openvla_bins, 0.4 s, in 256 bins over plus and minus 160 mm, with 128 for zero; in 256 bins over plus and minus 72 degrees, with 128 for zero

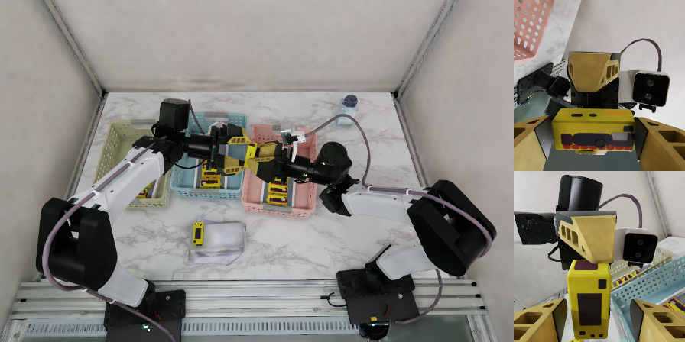R -9 -35 727, -97 -23 4, 16 -53 83, 52. L -26 -44 725, 98 12 18, 20 -82 -54, 60. Camera 856, 1 -51 -86

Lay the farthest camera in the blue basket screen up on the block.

127 128 127 128 128 128 46 128 128 129 128 128 128 134
